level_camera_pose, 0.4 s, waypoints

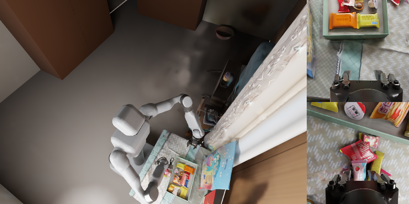R 93 1841 325, 0 100 0, -10 0 -100, 42. L 388 1728 528, -10 98 -17, -92 -2 40, 56. Camera 1858, 0 84 54, 100 0 0
R523960331500600500490500400042 L597932382490598483408498540056

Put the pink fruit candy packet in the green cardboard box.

R524961331500600500490500400041 L597932382490598483408498540057
